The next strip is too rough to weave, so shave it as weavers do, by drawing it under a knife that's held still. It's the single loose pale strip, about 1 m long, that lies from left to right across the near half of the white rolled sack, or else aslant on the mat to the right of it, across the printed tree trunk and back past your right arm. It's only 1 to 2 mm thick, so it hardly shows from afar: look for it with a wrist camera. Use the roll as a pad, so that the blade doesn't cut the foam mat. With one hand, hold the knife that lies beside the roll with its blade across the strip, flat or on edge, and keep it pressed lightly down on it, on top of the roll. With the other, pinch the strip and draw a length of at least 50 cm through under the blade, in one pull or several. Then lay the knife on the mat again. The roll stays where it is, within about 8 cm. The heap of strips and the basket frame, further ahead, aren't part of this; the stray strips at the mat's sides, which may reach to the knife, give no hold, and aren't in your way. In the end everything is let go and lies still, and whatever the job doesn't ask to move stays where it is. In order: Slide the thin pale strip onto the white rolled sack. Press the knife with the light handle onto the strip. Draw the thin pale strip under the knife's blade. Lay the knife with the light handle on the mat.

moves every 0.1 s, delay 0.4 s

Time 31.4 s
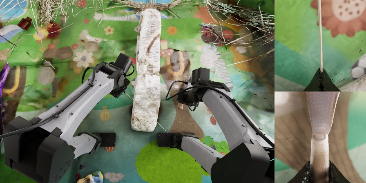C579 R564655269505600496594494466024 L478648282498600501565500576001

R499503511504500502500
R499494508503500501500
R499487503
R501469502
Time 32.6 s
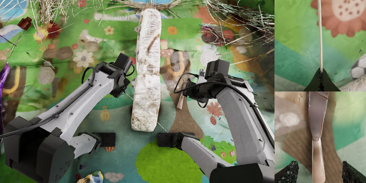C579 R571640275502600506591500458054 L478648282498600501565500576001

R558491454497532501500
R549494444497534502496
R541494437498534502500
R529494430498534502500
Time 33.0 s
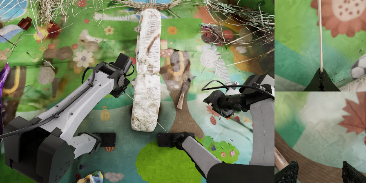C579 R593637260503600503568500426054 L478648282498600501565500576001

R522494428498533502500
R511496426498532502500
R503497425499532502500
R493500424499533502500
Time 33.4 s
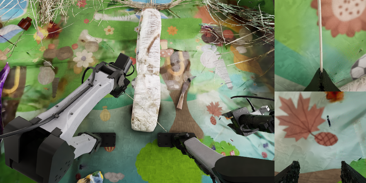C579 R611637239503600501531500405051 L478648282498600501565500576001

R485502425499533502500
R475505430499532502500
R469507434499531502500
R470506445499526501500
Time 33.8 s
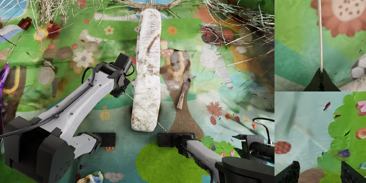C579 R615637212503600500490500400051 L478648282498600501565500576001

R474504453498522500500
R481502468498514499500
R486501478498509500500
R492500489499504500500
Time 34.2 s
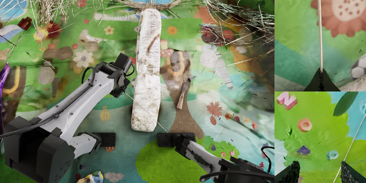C579 R606639188500600500452500412051 L478648282498600501565500576001

R496499496
R498499499
hold
hold
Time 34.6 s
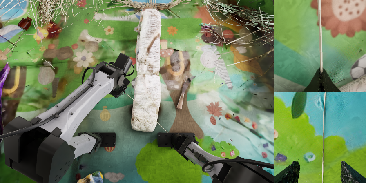C579 R599641177500600499436500423051 L478648282498600501565500576001

R498499500
hold
R501503499
R503508497
R508519494
R512529491
R515537489
R517540488
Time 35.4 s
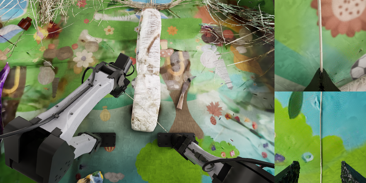C579 R598641177500600499436500423051 L478648282498600501565500576001

R515531490
R511522493497499498500
R508513495497500498500
R506510497
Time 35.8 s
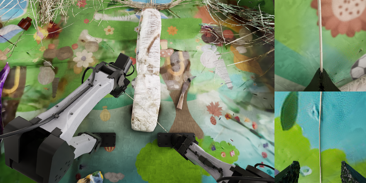C579 R601650174499600501436500423051 L478648282498600501565500576001

R503509498
R501509500
R500506501
R500505501
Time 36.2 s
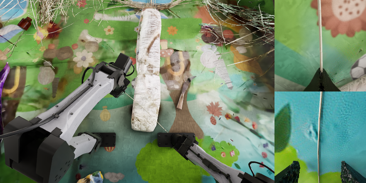C579 R603656172500600499436499423051 L478648282498600501565500576001

R500504501
R500504501
R499504502
R499504502
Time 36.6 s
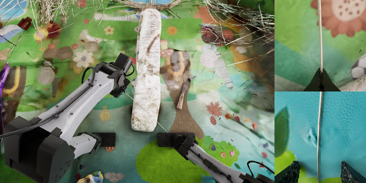C579 R603658172501600499436499423051 L478648282498600501565500576001

R499504502
R499503502
R499503501
R499503501
R499503501
R499503502
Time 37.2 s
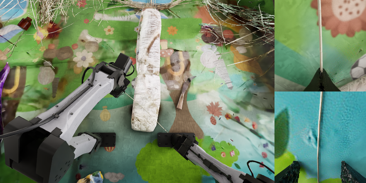C579 R604658172500600498436499423051 L478648282498600501565500576001

R499503501
R499503501501500501460
R499503501501500501460
R498503502501500501469
R497503503501500501488
R497501503
R497501503
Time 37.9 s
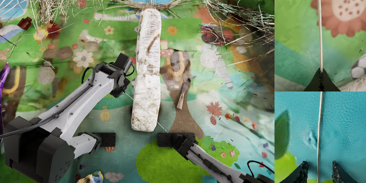C579 R604658171501600497436499423022 L478648282498600501565500576001

R496501503
R497501503
R497496503
R497490503
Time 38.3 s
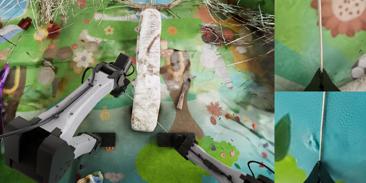C579 R605658171501600497436499423000 L478648282498600501565500576001

R500486507501499501500 L499500499
R503483510501498501500 L499500498500498500500
R510479519501494501500 L497500496500495500500
R516475525501492500500 L495499495500493500500
R524473532500489499500 L493499493500490500500
R528472537500488499500 L492499491501487500500
R529474543500487498500 L492499488501485500500
R529477547500487498500 L493499488501484500500
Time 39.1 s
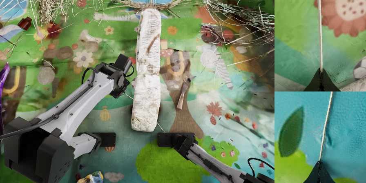C579 R606657175499600499440498420000 L477648281498600500564501576001

R526483550500487499500 L494499489501483500500
R525487551500487500500 L494499489501483500500
R522492549500487500500 L494500488501483499500
R520496547500488500500 L494499489501483499500
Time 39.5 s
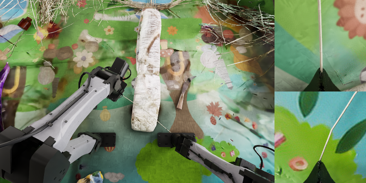C579 R616654188500600498455498411000 L474648277498600500556501583001

R517498541500490500500 L496499491501485500500
R518500536501491499500 L497500492500486500500
R516499525501494497500 L498500494500489500500
R516498518501497496500 L499501494500491500500
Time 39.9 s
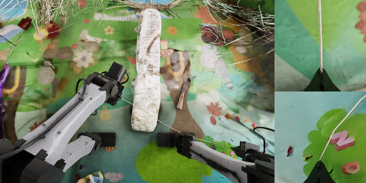C579 R625654206500600498473498404001 L472648272498600500544501590001

R516493509501499495500 L500500497500494500500
R515493506501500495500 L500500499500496500500
R513493505501500496515
R512493504501500496515
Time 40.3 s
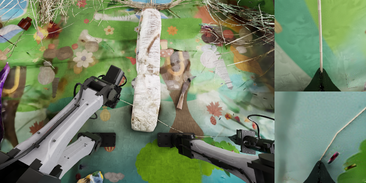C579 R627658217496600498484497401000 L471648270498600500534500594001

R512493505502500496511
R511493505502499496500
R510493505502500496500
R508493503502500497500
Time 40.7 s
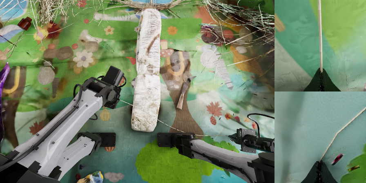C579 R628658218496600497484496401009 L471648269498600500531500595001

R505494501501500498516
R502495499500500499516
R500497498500500499508
R499497498
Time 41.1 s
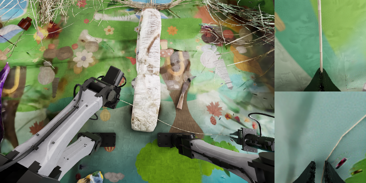C579 R630657219499600498485498401014 L471648269498600500529500596001

R499498498
R499497498
R499491499500497500500
R499484499500495500500
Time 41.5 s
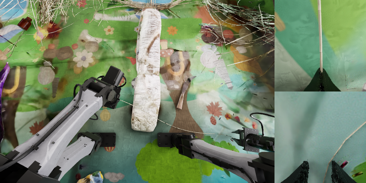C579 R631657220500600499485499401030 L471648269498600500529500596001

R498467500500488500505
R496451501500482500505
R483443512499474501508
R469443522499467502505
R448462539498463505508
R436479549497462506505
R429493551497464507508
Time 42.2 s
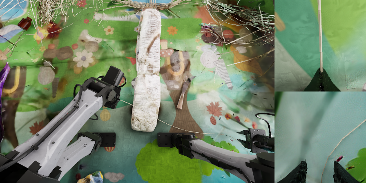C579 R634648220504600499494499400035 L471648269498600500529500596001

R425501547496466508505
R425503540496468506508
R425502537496468505505
R422502530496469504508
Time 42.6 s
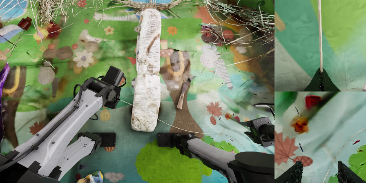C579 R625635236508600502531499405045 L471648269498600500529500596001

R421502525496470503505
R421504516495473503507
R422504510495475502505
R433504503495480502506
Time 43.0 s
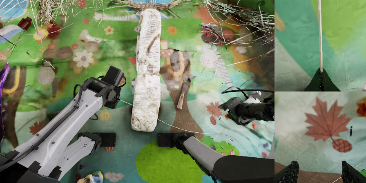C579 R603634256505600503566499425054 L471648269498600500529500596001

R443505499495484501500
R462505494495491501500
R474505492495495501500
R487504489495499500500
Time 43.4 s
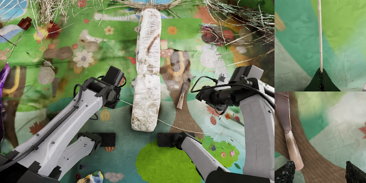C579 R578634269503600505589500454062 L471648269498600500529500596001

R493504488495500500500
R496504487495501500500
R498504487495501500500
R498504487495501500500
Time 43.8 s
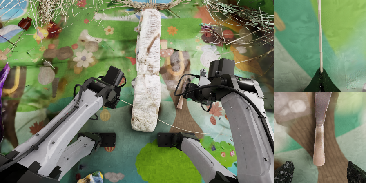C579 R566634272502600505594500467065 L471648269498600500529500596001

R498504487495501500500
R498504488495500500500
R499502491497500500500
R499500495
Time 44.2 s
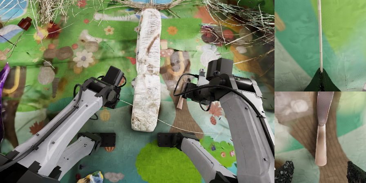C579 R565634272502600505594500467065 L471648269498600500529500596001

R500500498
hold
hold
hold
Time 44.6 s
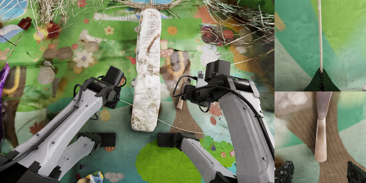C579 R564635270501600501594500467065 L471648269498600500529500596001

R501505501
R501510501
R501524502
R501534507
R502541512503500499500
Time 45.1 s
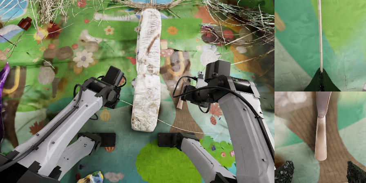C579 R564635269501600501594499467065 L471648269498600500529500596001

R503544517505500499500
R503536520506500499500
R503527520507500499500
R503517521507500499500
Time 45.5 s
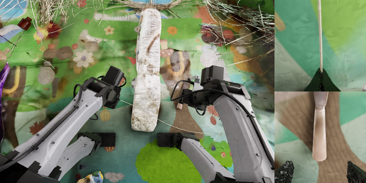C579 R563643265500600497594499467065 L471648269498600500529500596001

R503515518506500499500
R502512515505500499500
R502511512504500500500
R502508511503500500500
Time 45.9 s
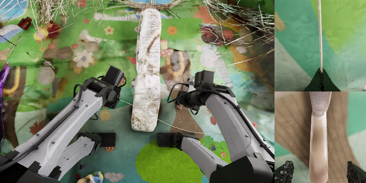C579 R563653265500600496594499467065 L471648269498600500529500596001

R501506511
R501506510
R501505510
R501505510
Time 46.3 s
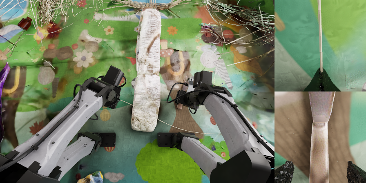C579 R564655267501600499594499467065 L471648269498600500529500596001

R501503508
R501501507
R501500504
R501500502
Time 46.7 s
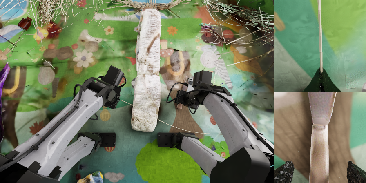C579 R564656267501600499594499467065 L471648269498600500529500596001

hold
hold
R501500500500501500486
R501501499500501500486
